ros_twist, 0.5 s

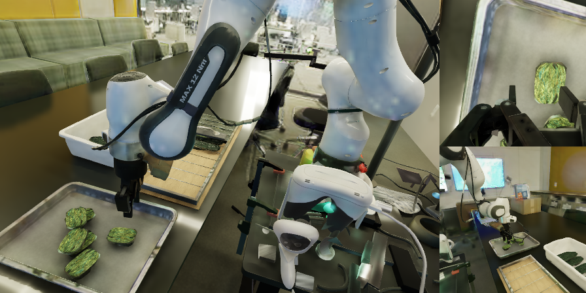R 468 340 99, 3 3 -100, -36 93 1, 52. Camera 123 716 586, 28 -82 -50, -92 -38 12

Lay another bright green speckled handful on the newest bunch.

twist: {linear: {x: -0.002, y: 0.037, z: -0.001}, angular: {x: -0.01, y: 0.01, z: 0.02}}
gripper: {position: 0.052}
